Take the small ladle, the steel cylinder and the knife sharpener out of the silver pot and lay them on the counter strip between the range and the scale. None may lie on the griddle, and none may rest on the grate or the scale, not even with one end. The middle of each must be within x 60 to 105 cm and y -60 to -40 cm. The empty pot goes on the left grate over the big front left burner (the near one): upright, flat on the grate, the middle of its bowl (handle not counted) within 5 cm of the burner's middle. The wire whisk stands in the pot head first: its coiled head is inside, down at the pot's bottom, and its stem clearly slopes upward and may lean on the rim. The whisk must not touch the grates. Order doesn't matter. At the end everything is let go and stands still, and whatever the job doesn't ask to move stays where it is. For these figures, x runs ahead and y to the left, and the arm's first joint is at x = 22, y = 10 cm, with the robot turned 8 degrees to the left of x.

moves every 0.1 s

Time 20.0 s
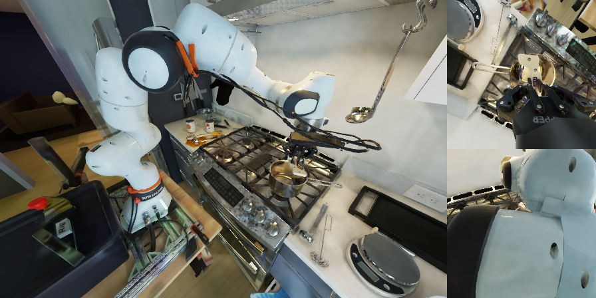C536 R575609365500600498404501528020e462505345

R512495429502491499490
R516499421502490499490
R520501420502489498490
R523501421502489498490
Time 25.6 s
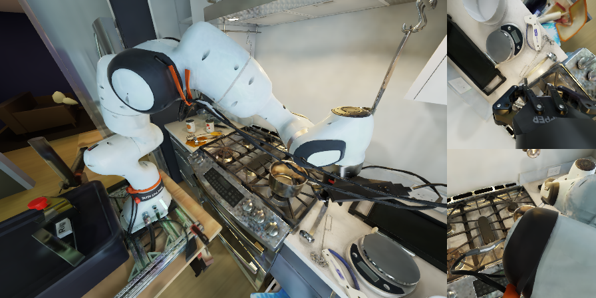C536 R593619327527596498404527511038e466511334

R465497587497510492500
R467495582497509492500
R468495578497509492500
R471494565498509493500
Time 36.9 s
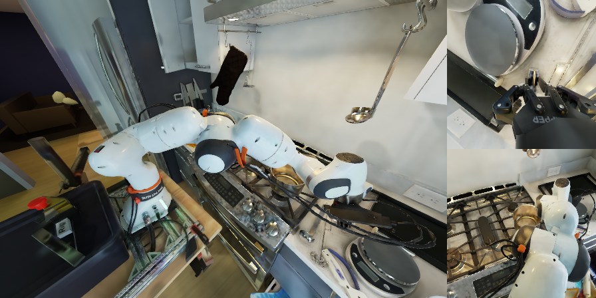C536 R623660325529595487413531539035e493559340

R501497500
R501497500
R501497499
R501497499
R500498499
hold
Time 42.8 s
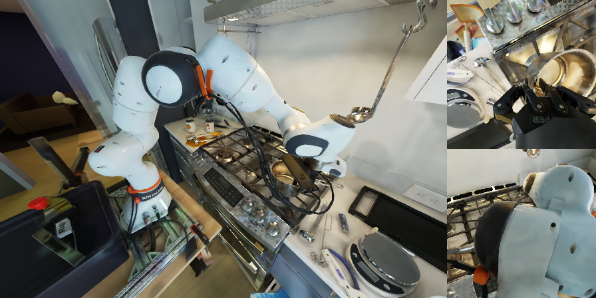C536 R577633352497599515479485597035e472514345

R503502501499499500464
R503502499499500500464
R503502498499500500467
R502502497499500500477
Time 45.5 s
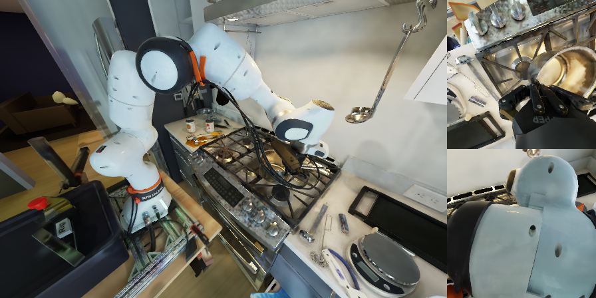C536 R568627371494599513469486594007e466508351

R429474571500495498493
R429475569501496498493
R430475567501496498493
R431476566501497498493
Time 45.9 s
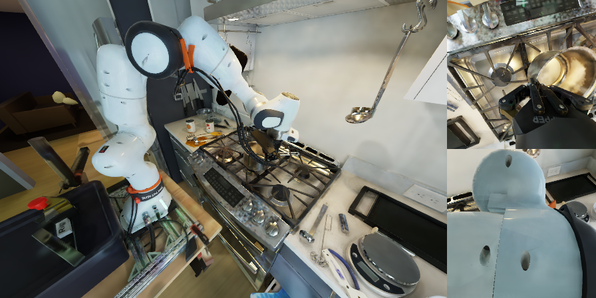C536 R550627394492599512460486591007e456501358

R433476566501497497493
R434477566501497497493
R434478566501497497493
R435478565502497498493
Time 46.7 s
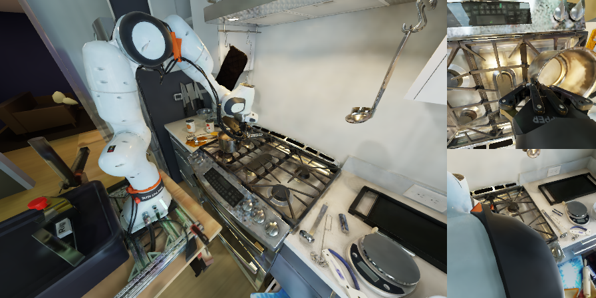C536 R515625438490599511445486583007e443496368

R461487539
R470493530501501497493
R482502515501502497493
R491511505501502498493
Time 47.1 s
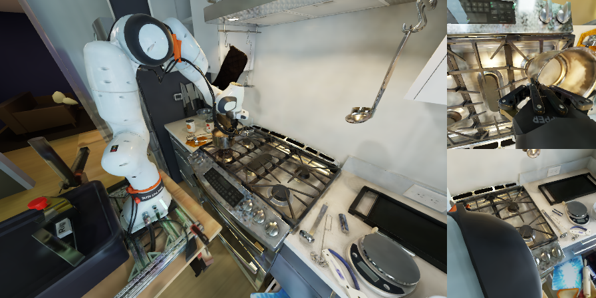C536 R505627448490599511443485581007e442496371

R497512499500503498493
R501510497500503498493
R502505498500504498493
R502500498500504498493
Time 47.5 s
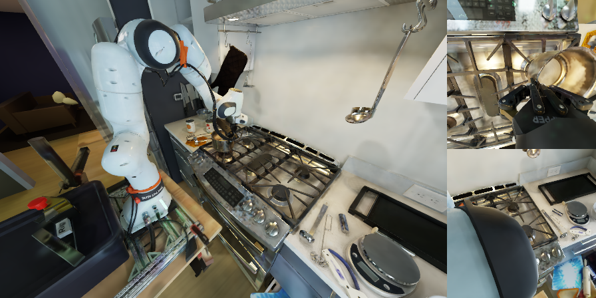C536 R505633449490599512442485580007e445498372

R501498497500504498493
R500499497500503498493
R500499496500503499493
R499499496499503499493
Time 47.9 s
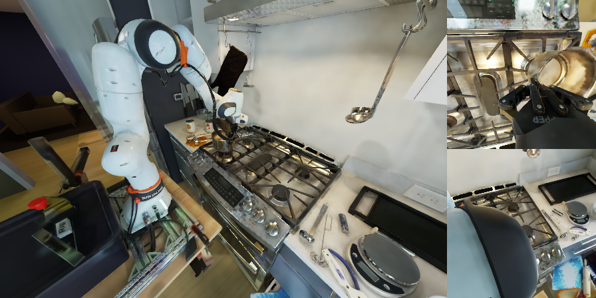C536 R505633449491599512443485580007e446498372

R499499496499503499493
R499499496499503499493
R499499496499503499529
R499499495500503499529
R499498495500502499528
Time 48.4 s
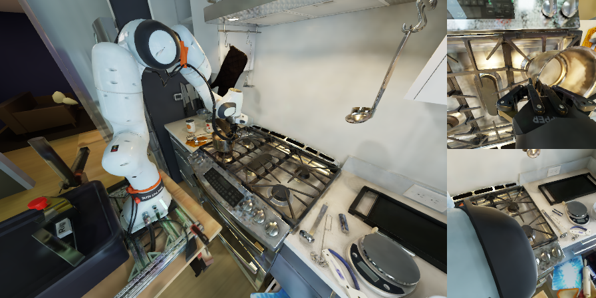C536 R505633449492599512444485582021e445498372

R498498495499501499519
R497496497499501500510
R497495499
R498495498
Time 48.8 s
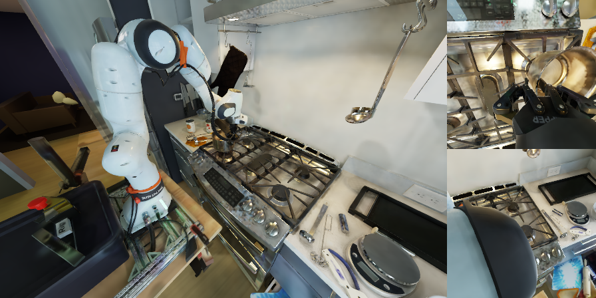C536 R505633448492599512445486582036e445498372

R498496498
R499497498
R499499498
hold
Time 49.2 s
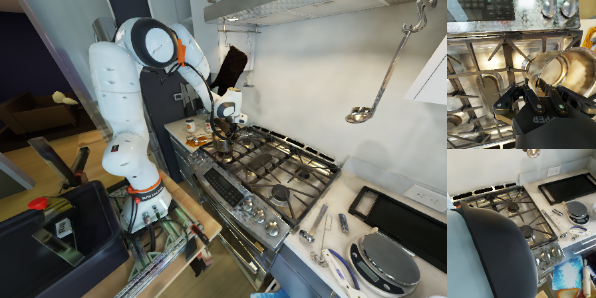C536 R505632448493599512445486582036e444497372

hold
hold
hold
hold
hold
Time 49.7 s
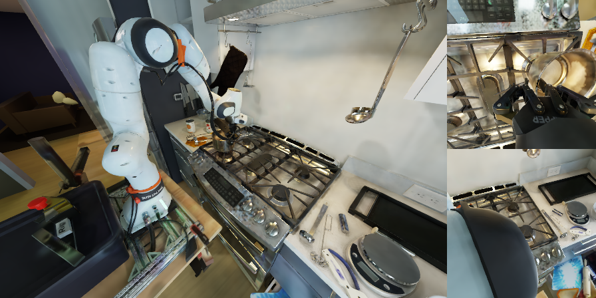C536 R505633448492599511445486582036e444497372

hold
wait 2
R502490500
R502480499
R504462497
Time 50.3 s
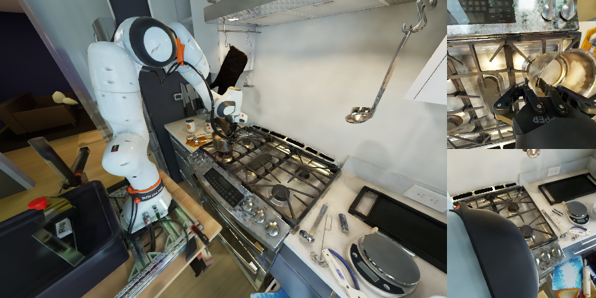C536 R505630447492599510445487583036e442497371

R505448495
R510449486501498499500
R514456477501497499500
R524476460501496499500
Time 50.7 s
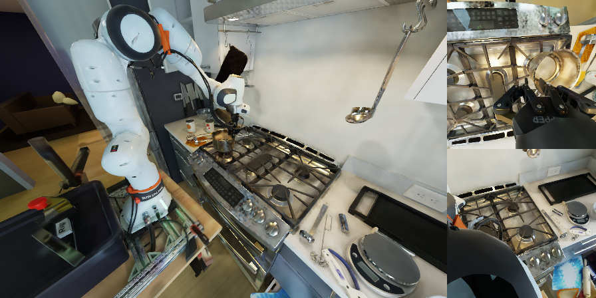C536 R508616443493599510445488583036e435493368

R533493446501495500500
R541505434501494500500
R544512427500494500500
R545513426500493500500
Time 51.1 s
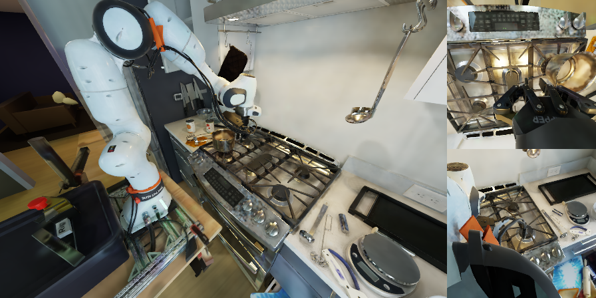C536 R521615424494599509442489581036e435492364

R545513427500492499500
R546514428499492499500
R549514429498491499500
R552514429498491499500
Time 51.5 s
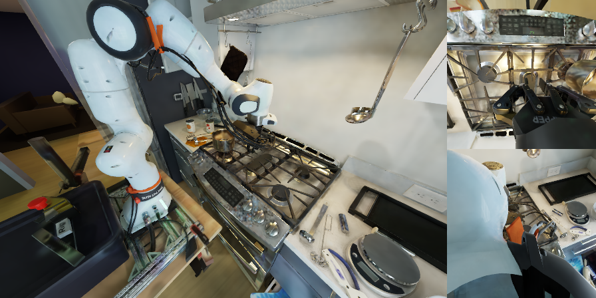C536 R534617400495600507438491578036e439493361

R554514430499491499500
R555515429499491499500
R556515429499491499500
R556515428498491499480
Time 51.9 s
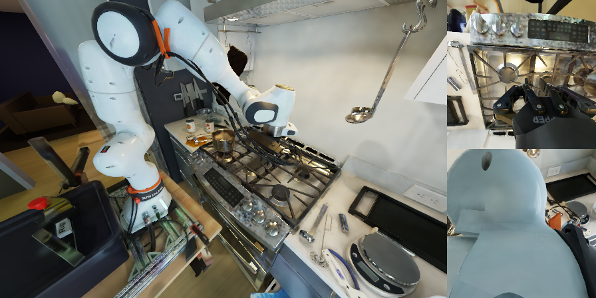C536 R548619377496600506433493574034e447496356

R556515429498491499480
R557516429498491499483
R558516428498491499493
R559517427499492499500
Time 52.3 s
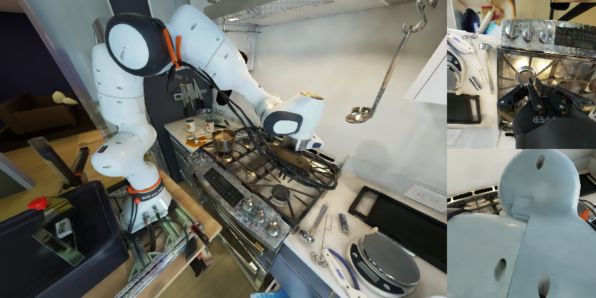C536 R563621355498600503429496570015e457502351

R559517427499492500500
R560518426499491500500
R561518426498491499500
R560524428498491499500
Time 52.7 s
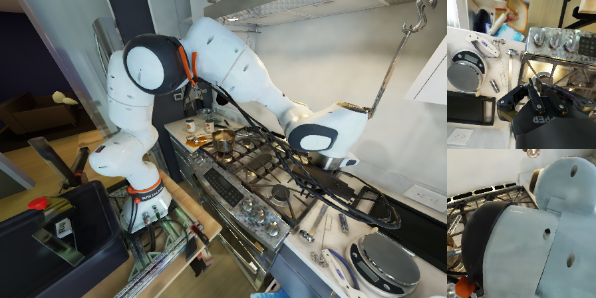C536 R577623332499600502425498566016e468510345

R559529430499492499500
R550543443499493499500
R543556455500494499500
R532562471500495500500
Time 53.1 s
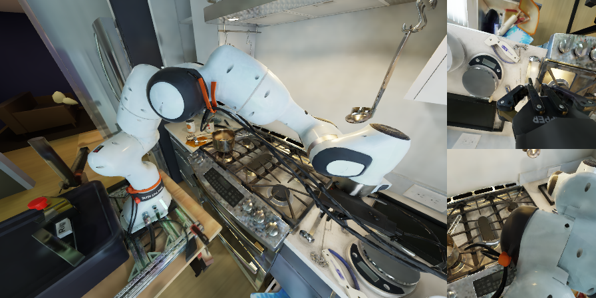C536 R588632316499600501422499562016e478523338

R525562481500496500500
R521550488500497499500
R519537490499497498500
R517523491499497497500
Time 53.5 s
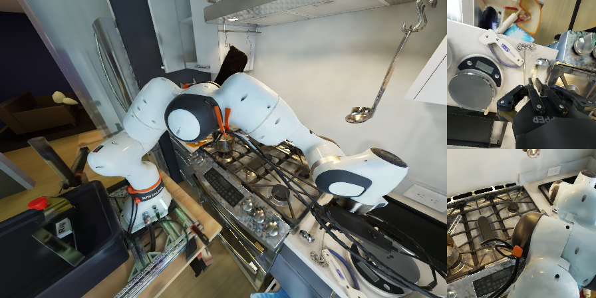C536 R591645314496600501421496562016e484533336

R515513492499498496500
R513509494499498496500
R511508494499498496500
R510509494500498497500
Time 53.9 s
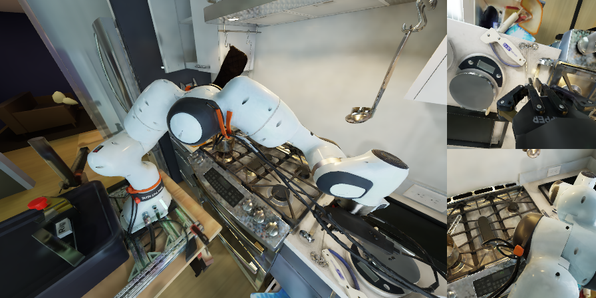C536 R592646313497600501421497562016e485535336

R509509494500498497500
R508509495500498497500
R506507496
R503504498
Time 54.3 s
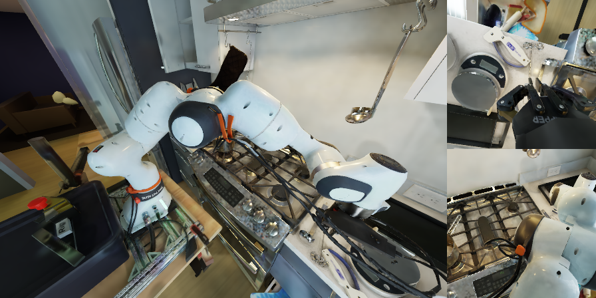C536 R594648312500600500420500560016e486536335

hold
R501498502
R500498502
R499498502
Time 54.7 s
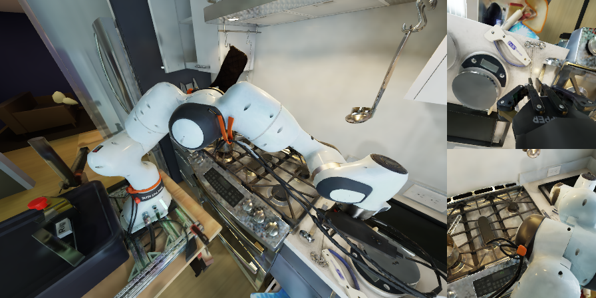C536 R595648312500600501420500560016e486537335

R498499501
R498499501
R498500500
R498500500
R498500500
R498499500
R498507500
R498515499500499501500
R498525499
R499532498
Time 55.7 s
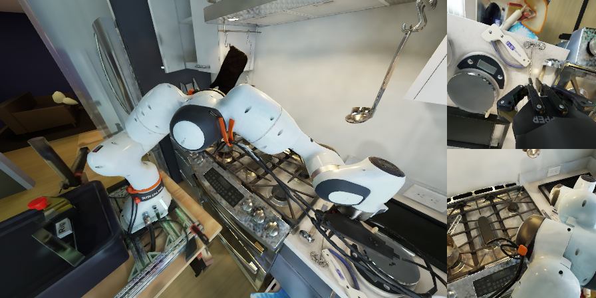C536 R594652312499600501420499560016e486538335

R501532498
R503529498
R505522499
R506516499
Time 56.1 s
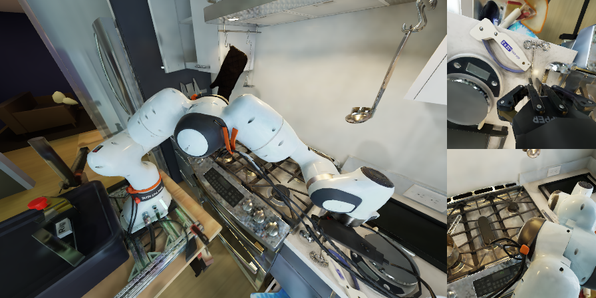C536 R593659312498600501420498560016e488542334

R507510499
R506508499
R506505499
R506503499
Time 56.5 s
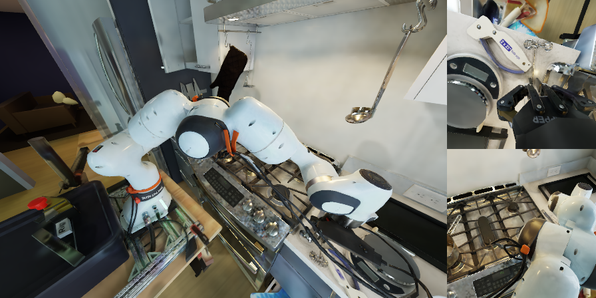C536 R593661312498600501420498560016e488543334

R506502499
R506502499
R505503499500500499484
R503503499500500499484
R502503500500500499486
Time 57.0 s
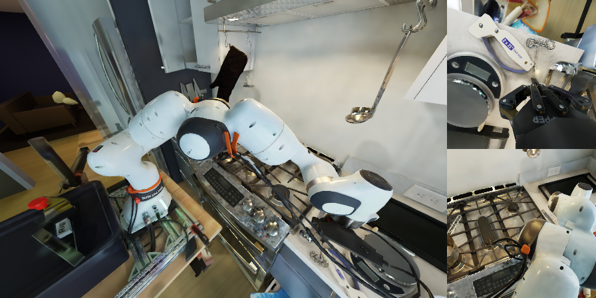C536 R594662311500600501420499559003e489544334

R501502500
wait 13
R499492500
R499483501
R498462501
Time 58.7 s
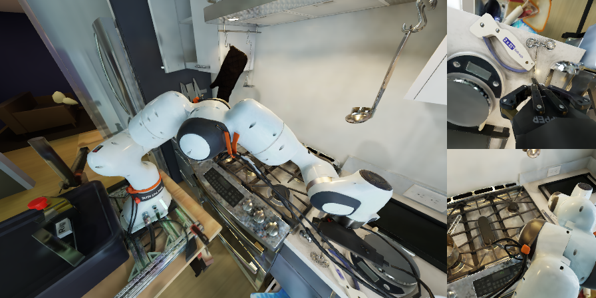C536 R595661311500600500420500559001e488543334

R498441502
R495422504
R488410508
R482416510501500503499
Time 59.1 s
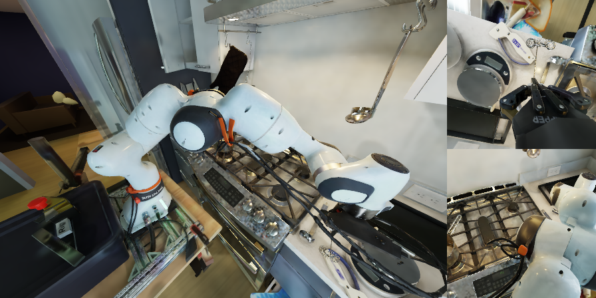C536 R598645311503600500419503559001e486537335

R478426511501500504499
R478445510501501504499
R479460508501501504499
R481474506501501504499
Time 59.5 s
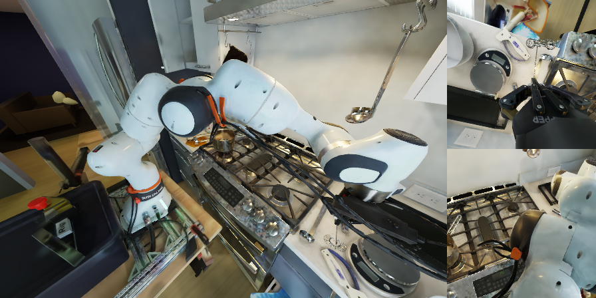C536 R596631313503600500419502558001e482529336

R483482505501501503499
R485485504501501503499
R486485504500501503499
R487484504
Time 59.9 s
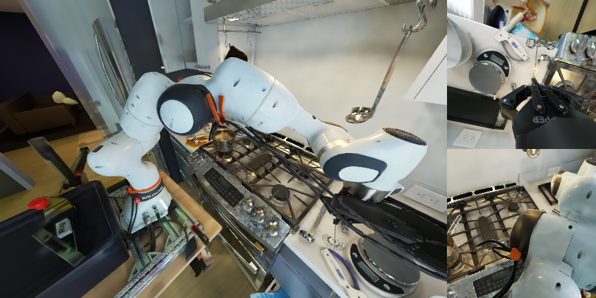C536 R595631313502600500419501558001e481528336

R488484504
R489485503
R491488503
R494494502
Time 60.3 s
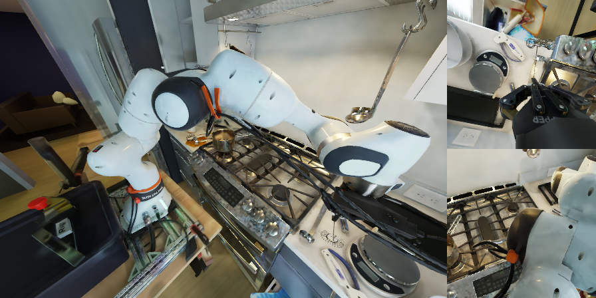C536 R592627314500600500419500558001e480525337

R497500501
R500503500
R502504500
R503503499
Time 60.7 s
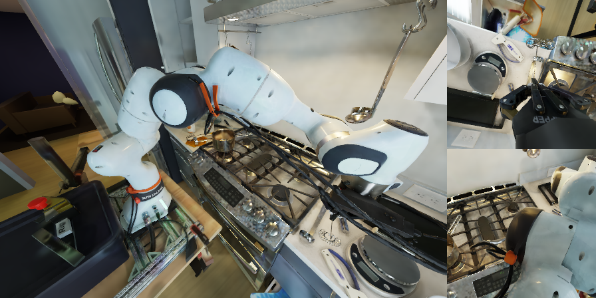C536 R591627314499600500419499559001e479524337

R504502499
R504501499
R504501499
R504501499
R504501499
R504501499
R500496506501500499499
R496491513
R485479531503500497499
R475468547504500496499
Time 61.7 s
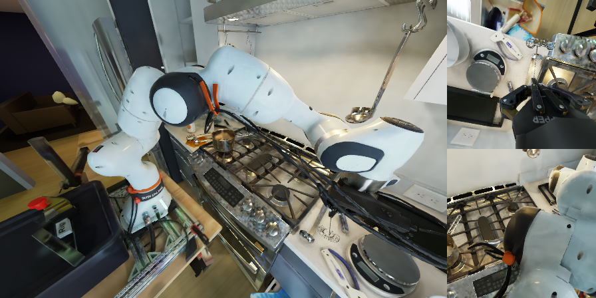C536 R591625319500600501419499559001e478522339

R462457561505500496499
R452450569506500496499
R446448572506501495499
R442449572506501495499
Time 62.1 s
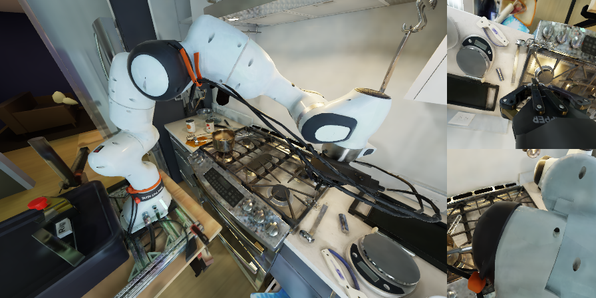C536 R583612339503600507419499558001e467509344

R440455572506501495499
R439460571506501495499
R439468572506501495499
R439474573506501494499
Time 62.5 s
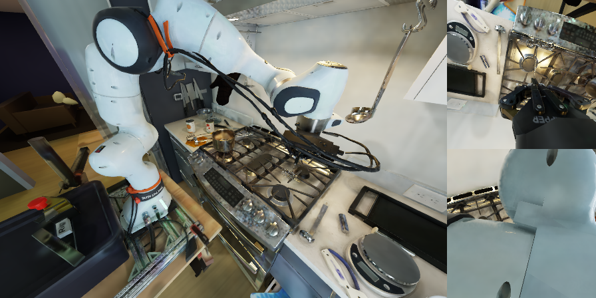C536 R570599362507599513419498558001e451498351

R439483574506501494499
R439489574506501494499
R440494573506501494499
R441498572505501494499
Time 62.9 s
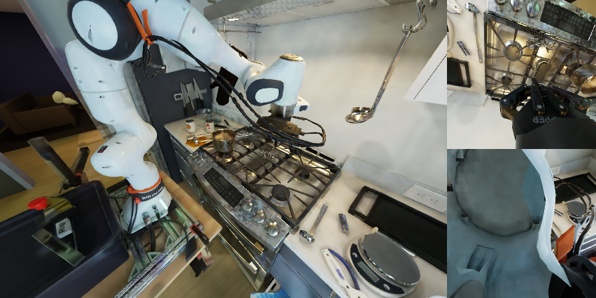C536 R555595388511597520418498558001e437492357

R442499571505501493499
R443500570505501493499
R444500569506502493499
R445500568506502494499
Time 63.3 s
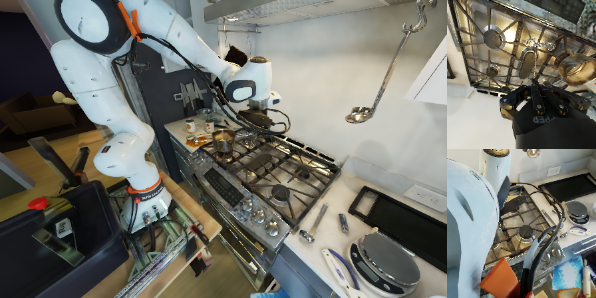C536 R541595413516595526418498557001e425490360

R446500568506502494499
R447500567506502494499
R449501567506501493499
R450501567505501493499
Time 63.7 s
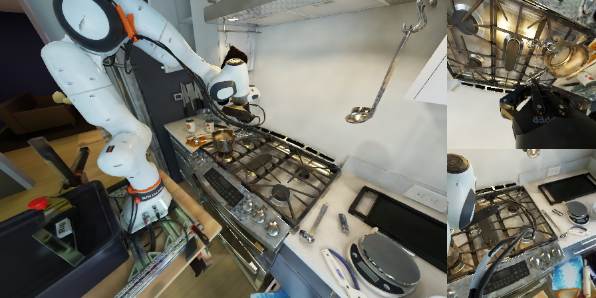C536 R526595437520592532418498557001e418490363

R451501567505502494499
R452501567506502494499
R455502565506502494499
R458505563506501494499
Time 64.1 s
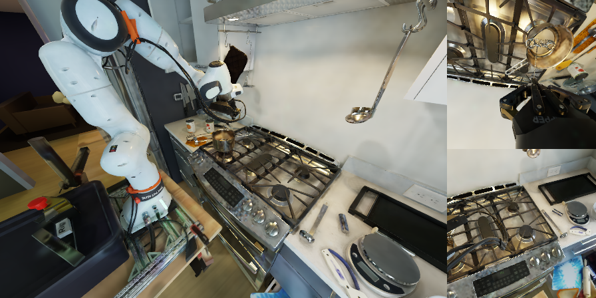C536 R510594461525589538418498558001e416490365

R467519552507501493499
R475533543508501492499
R486550525510500492499
R494544511507500494499
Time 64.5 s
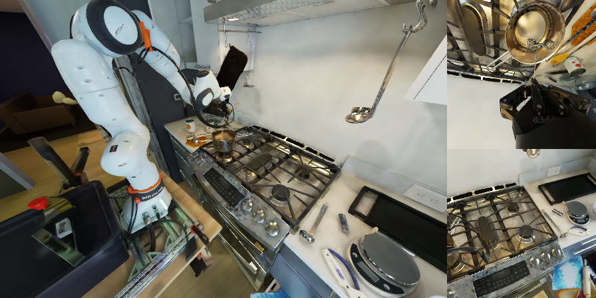C536 R502601475533583545419500558001e422491369

R498538503507499497499
R501529500506500498499
R500524499505500496499
R497536500506500493499
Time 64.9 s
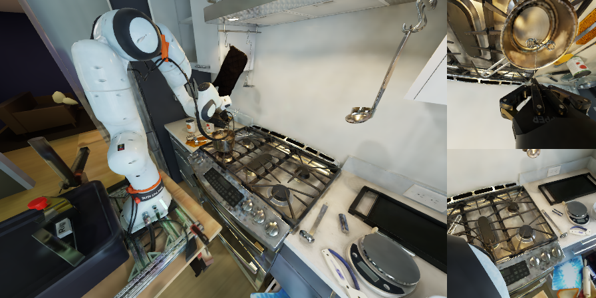C536 R503610476534579551419497559001e433494373

R496547499508499491499
R497552496507499490499
R501553493506499491499
R505542493504499493499
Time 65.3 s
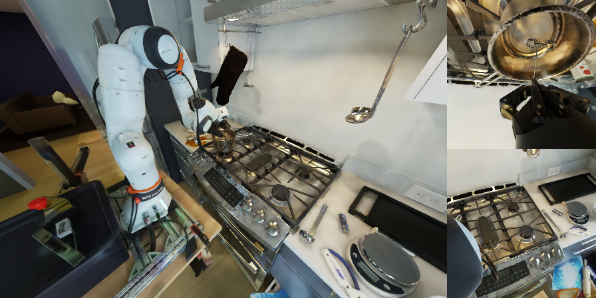C536 R501624477539572557419497559001e441501384

R506531495502499494499
R505520498501499495499
R505513501501499495499
R504506501501499496499
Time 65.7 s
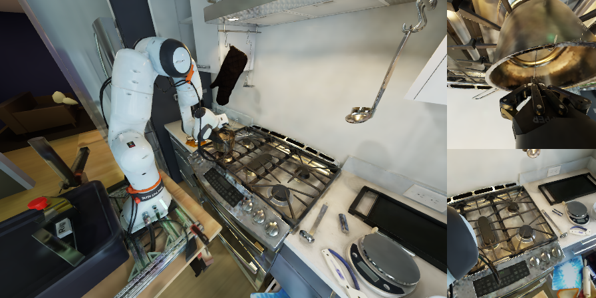C536 R502631476540570558419497559001e447506389

R504503500500499496499e508506503
R503500499500498496499
R503500498500499497499
R503500496500499497499
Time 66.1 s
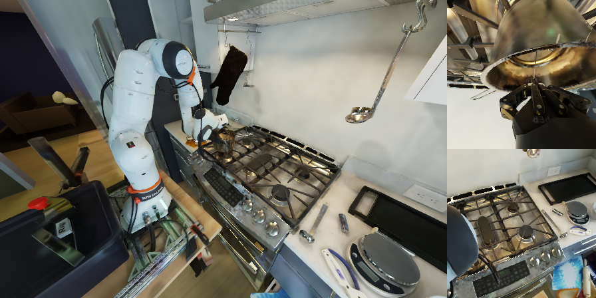C536 R502632477541570559419498559001e448507390

R504500495499499497499
R503500496
R501500497
R500500498
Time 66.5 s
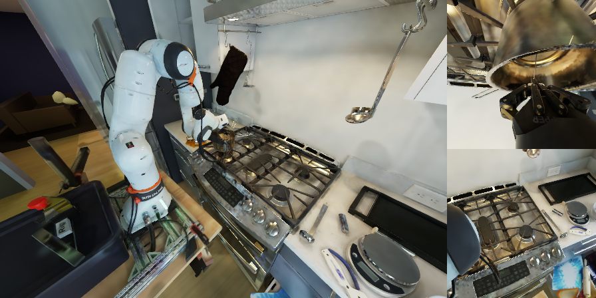C536 R503632476542569559419500558001e449508390

hold
hold
hold
hold
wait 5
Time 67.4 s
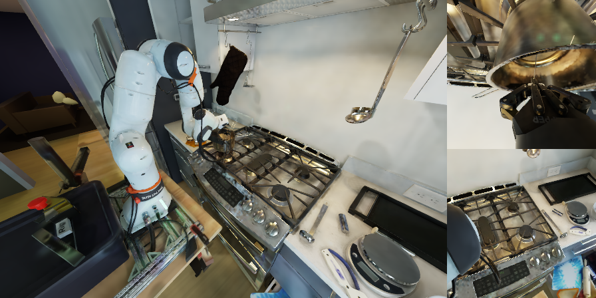C536 R503632476542569559419500558001e449508390

R499500499500500500533
R499500499500500500533
R499500499500500500530
R500499500500500500521
